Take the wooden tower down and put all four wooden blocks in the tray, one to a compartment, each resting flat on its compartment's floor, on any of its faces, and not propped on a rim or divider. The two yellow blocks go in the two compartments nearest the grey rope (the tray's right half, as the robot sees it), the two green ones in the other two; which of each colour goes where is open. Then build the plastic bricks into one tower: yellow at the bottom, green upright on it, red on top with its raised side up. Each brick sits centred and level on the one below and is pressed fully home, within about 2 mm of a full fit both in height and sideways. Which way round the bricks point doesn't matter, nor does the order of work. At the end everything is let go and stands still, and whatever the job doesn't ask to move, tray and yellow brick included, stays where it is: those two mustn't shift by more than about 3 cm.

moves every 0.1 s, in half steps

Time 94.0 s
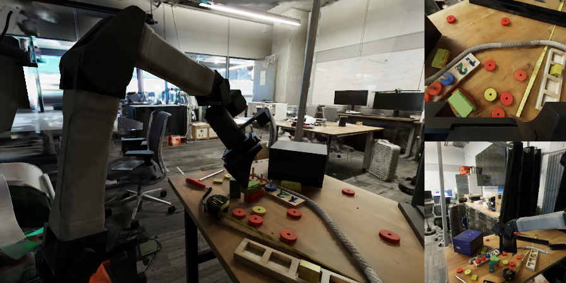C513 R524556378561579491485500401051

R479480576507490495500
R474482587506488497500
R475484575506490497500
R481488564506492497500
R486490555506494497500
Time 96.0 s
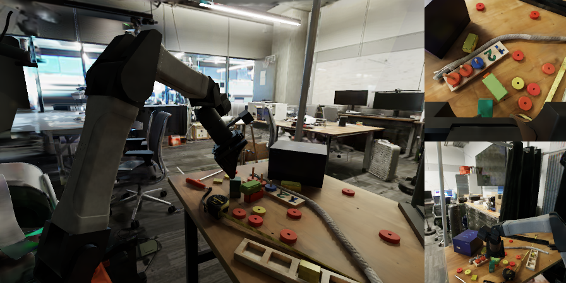C513 R517558397560580497497499400051

R499494510
R501496506
R503496505
R502498502
hold
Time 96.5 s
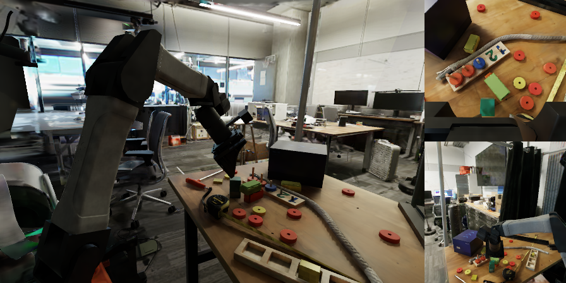C513 R516558398561579498496501400051

hold
hold
R512500518507500495500
R520500533513502492500
R516504527511502493500
R507514511502502498500
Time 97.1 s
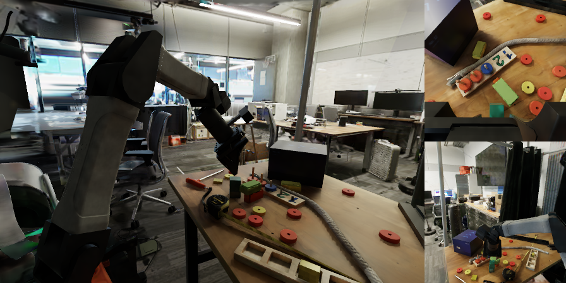C513 R519557403564577503496508400051

R502520500496502501500
R498522498494500503500
R498522498494500503500
R498522498495500503500
R499524496494500503500
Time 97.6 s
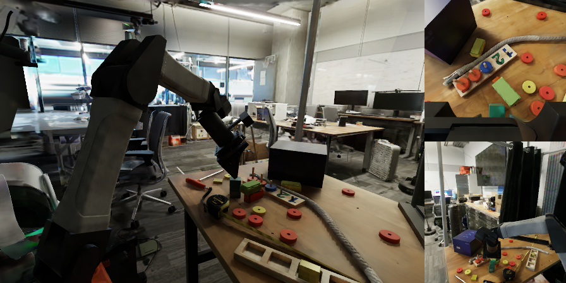C513 R519560403564577501495506400051

R499526496494500503500
R499528496494500503500
R499528496494500503500
R497528495493500505500
R497528495493500505500
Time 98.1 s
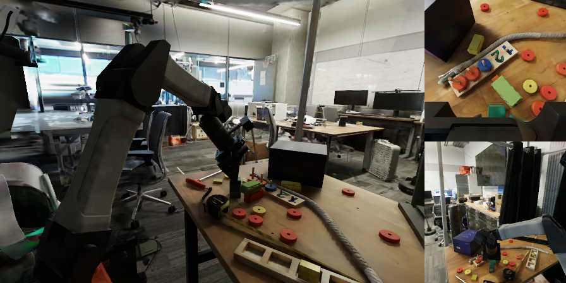C513 R520564403563578499495503400051

R497520495495500503500
R497512495
R497508495
R497508495
R497508495
R497508495
R497508495
R497508495
R497508495
R497508495
R497508495
R497508495
R499506496
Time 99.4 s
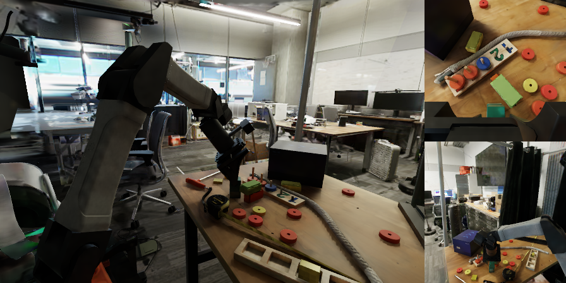C513 R519565403562578498495502400051

R498504498
hold
hold
R500502500498500502460
R500502500498500502460
R500502500500500500463
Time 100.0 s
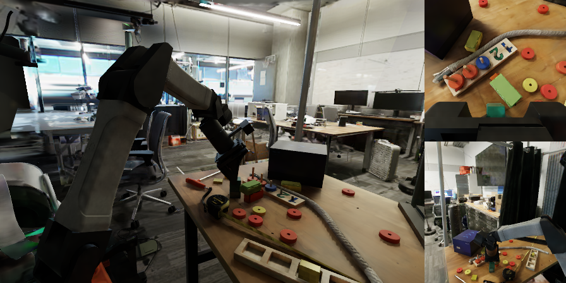C513 R519566402562579498495501400028

R500500500500500500472
R500500500500500500472
R500500500500500500472
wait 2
R500474502506500497490
R502448502511500493490
R502438502513500492490
R502428502516500490490
R505420491516504490490
R511420477515508492490
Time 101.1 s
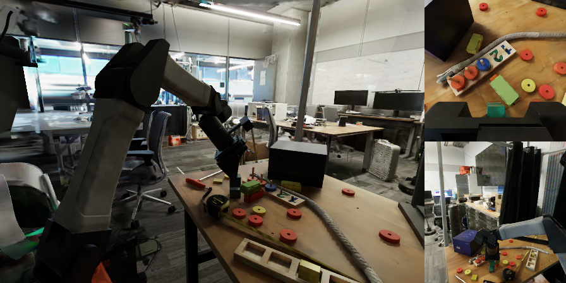C513 R519562402562578499495503400028

R517420454513512492490
R523420435511518491490
R526428429509518493490
R527442421509520493490
R526458413507520493490
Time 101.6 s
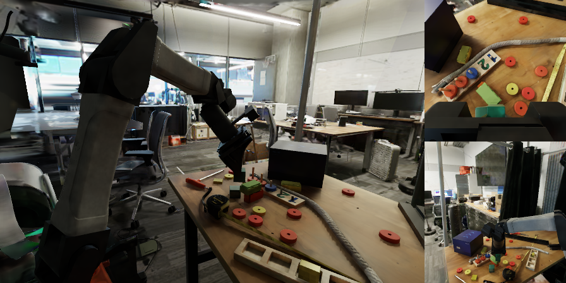C513 R521555391563578495487505401028

R523464404505520493490
R528468403505522493490
R529470407507520491490
R527474407507520491490
R525482407505520491490
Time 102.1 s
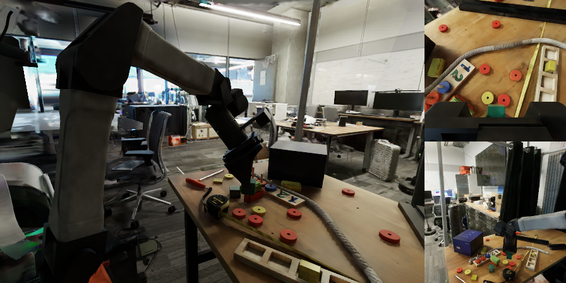C513 R525556373561578487473505404028

R523486406503518492490
R523488408503518492490
R523490406501516492490
R521492406503516492490
R519496408501514494490
